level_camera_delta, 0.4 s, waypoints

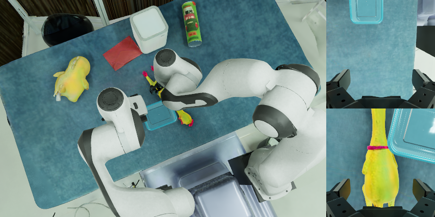R 10 1346 411, 0 100 -1, -83 0 -56, 85. L -138 1136 203, 0 100 -3, 36 -2 -93, 85. Camera 1449, 0 97 23, 100 0 0

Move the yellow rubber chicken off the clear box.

R503573501501501500500
